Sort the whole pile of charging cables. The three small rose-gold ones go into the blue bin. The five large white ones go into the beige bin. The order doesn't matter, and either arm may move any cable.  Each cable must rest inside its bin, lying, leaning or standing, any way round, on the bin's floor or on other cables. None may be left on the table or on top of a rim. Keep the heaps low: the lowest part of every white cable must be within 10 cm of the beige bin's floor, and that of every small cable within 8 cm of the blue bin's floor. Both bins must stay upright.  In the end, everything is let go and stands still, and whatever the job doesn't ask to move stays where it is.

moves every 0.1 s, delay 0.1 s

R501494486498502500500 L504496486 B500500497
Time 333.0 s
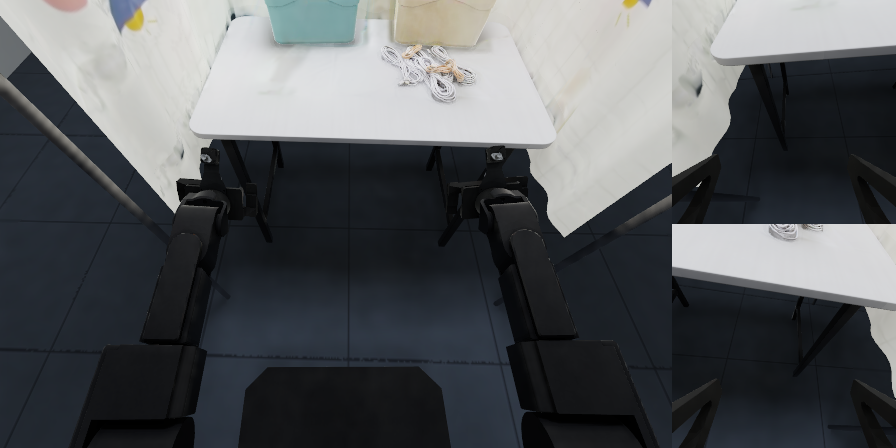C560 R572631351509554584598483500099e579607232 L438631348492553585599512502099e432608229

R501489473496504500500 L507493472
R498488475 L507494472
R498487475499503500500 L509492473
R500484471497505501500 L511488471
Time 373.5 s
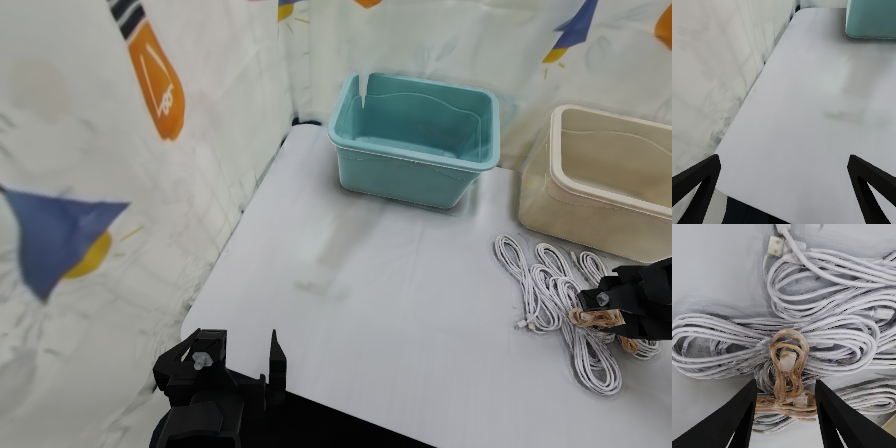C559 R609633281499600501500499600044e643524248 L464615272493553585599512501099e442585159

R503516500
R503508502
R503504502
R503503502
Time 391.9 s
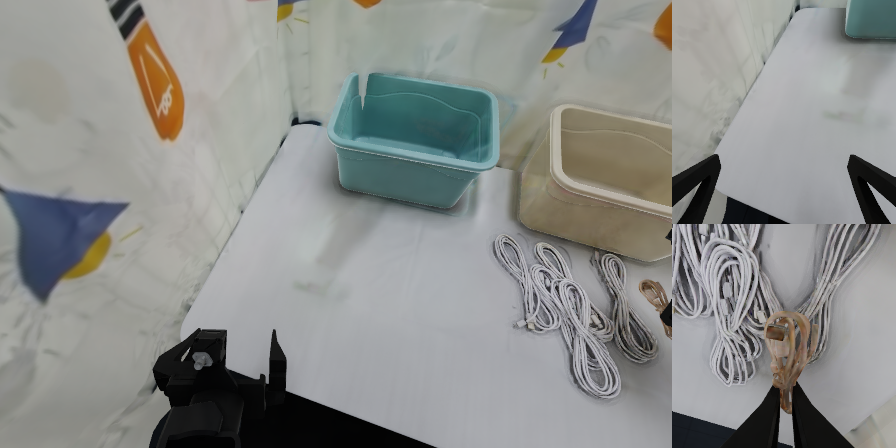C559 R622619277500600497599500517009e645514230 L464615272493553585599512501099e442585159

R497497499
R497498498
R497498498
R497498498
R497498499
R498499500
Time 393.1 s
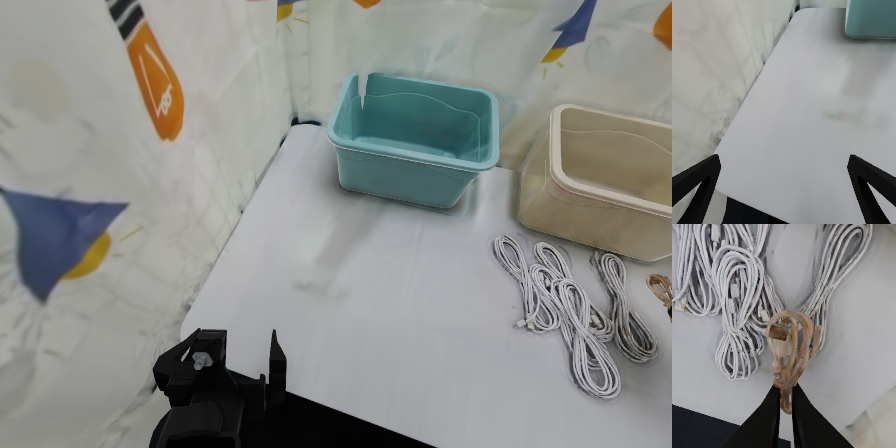C559 R621614278500600498598500520008e645513228 L464615272493553585599512501099e442585159

R473489529503490501492
R474488527502491500492
R474487529502491500492
R478491523502492501492
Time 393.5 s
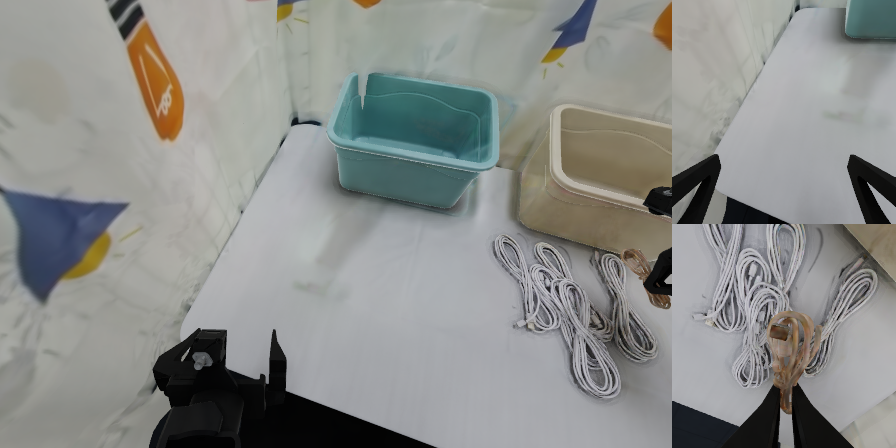C559 R613610287501600499596499529008e645515234 L464615272493553585599512501099e442585159

R480491522502492500492
R479489523502492499492
R472486531503490500492
R478490523502492501492
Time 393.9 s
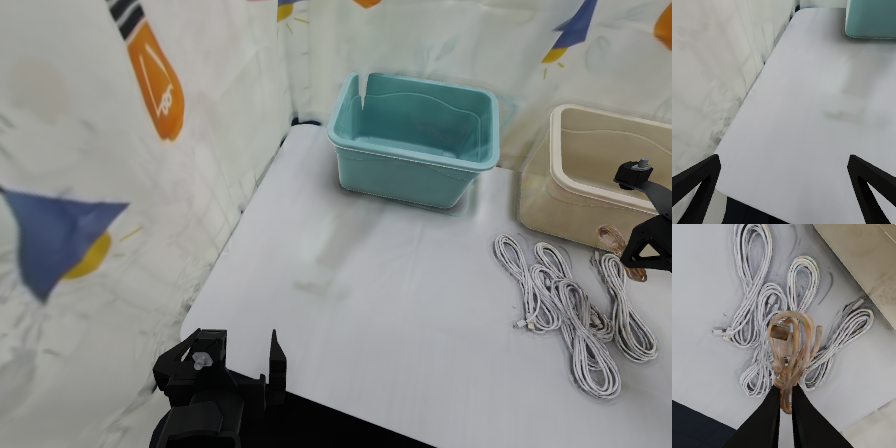C559 R604606296501600501591498541008e644518242 L464615272493553585599512501099e442585159

R480491522502493501492
R481490523501493499492
R474487531503490500492
R481490525503493500492
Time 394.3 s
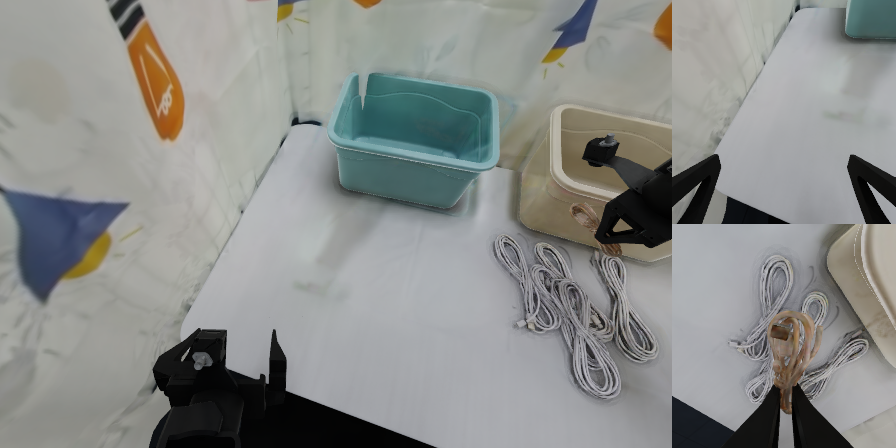C559 R596602303501600502587498549008e643519249 L464615272493553585599512501099e442585159

R486491524502495499492
R484490527502494499492
R477487534503492500492
R484490525502494500492
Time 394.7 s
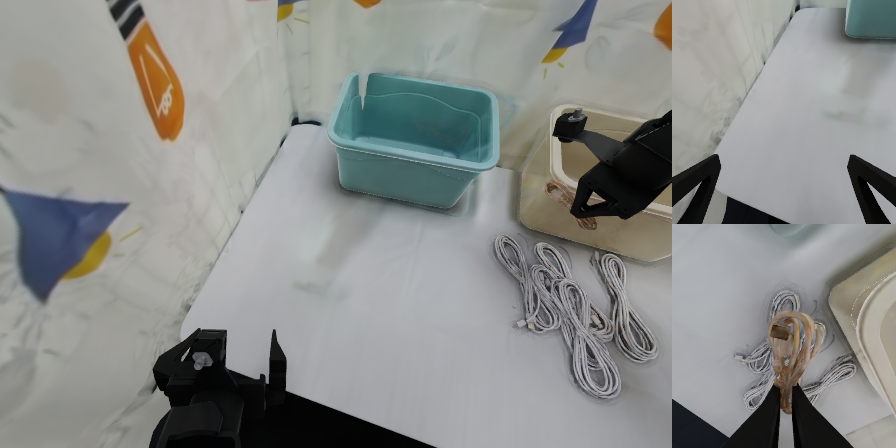C559 R588598311500600504581497559008e640520258 L464615272493553585599512501099e442585159

R486492524502495500492
R483491526501494500492
R475488532502492500492
R482490526502495500492
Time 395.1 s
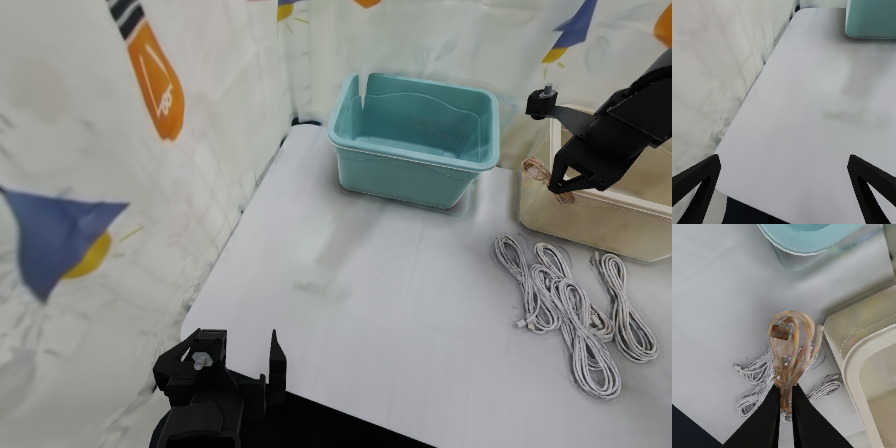C559 R579594321500600506572496569008e635521268 L464615272493553585599512501099e442585159

R484492524501496500492
R482493527501494500492
R475491533502492501492
R482493526502495501492
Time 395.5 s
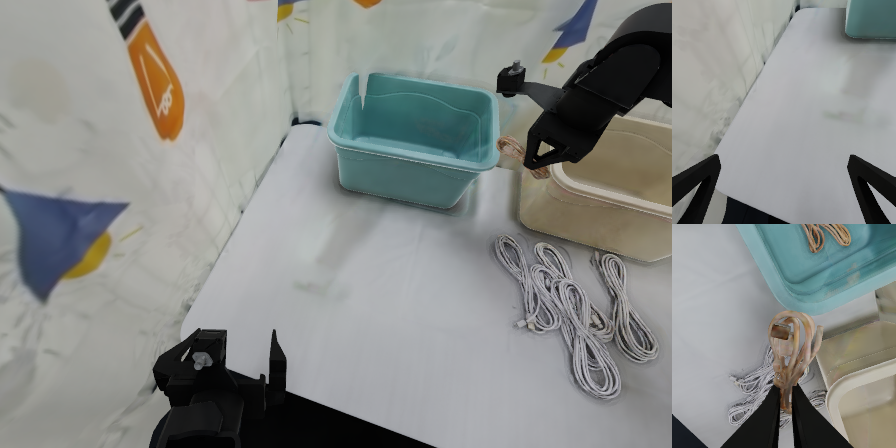C559 R570591329499600508564495577008e630520277 L464615272493553585599512501099e442585159

R485495525501497500492e482489522
R482497528501495500492e478488526
R476496533502492499492
R483500523500495499492
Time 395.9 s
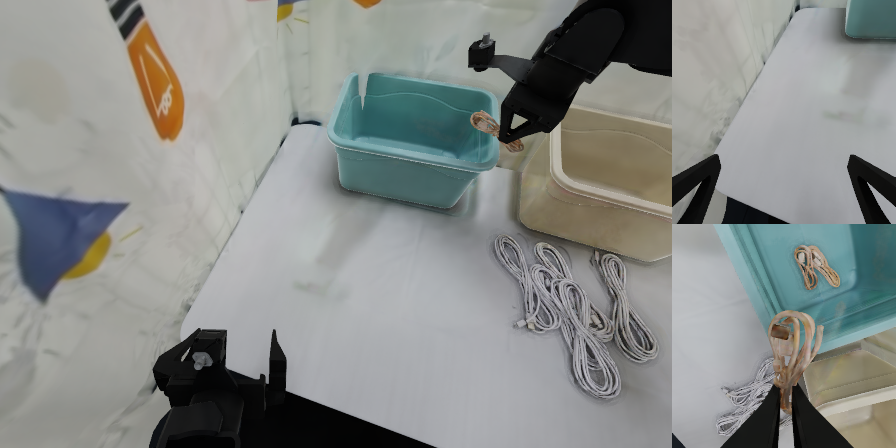C559 R561587339496599510556494583008e622517286 L464615272493553585599512501099e442585159

R486502523500496499492
R483502528501494500492
R476502533502493500492
R483501525501496500492e475492520
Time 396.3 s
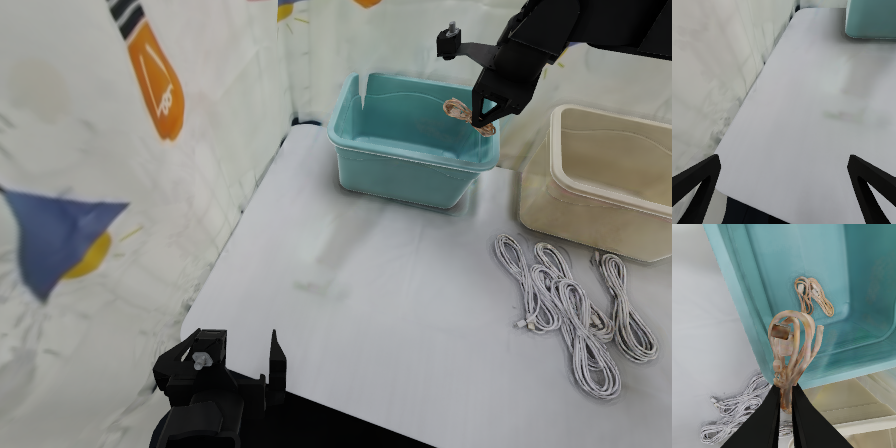C559 R553588347495599510546494588008e614517294 L464615272493553585599512501099e442585159

R485502525501497500492e475492518
R485502529501495498492
R478505533502494499492
R483505524501496500492
